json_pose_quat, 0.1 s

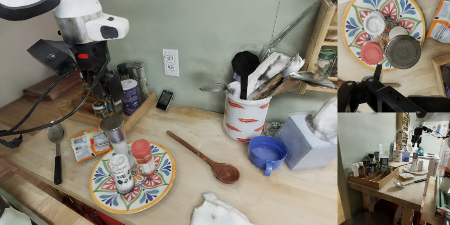R 321 -169 248, 4 4 -100, 27 96 5, 86. Camera 38 -537 517, 68 44 -59, 49 -87 -9
{"arm": {"position": [0.321, -0.169, 0.248], "rotation": [0.015, 0.139, 0.990, 0.023], "gripper": 0.086}}

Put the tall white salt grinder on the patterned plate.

{"arm": {"position": [0.317, -0.169, 0.251], "rotation": [0.007, 0.142, 0.990, 0.020], "gripper": 0.087}}
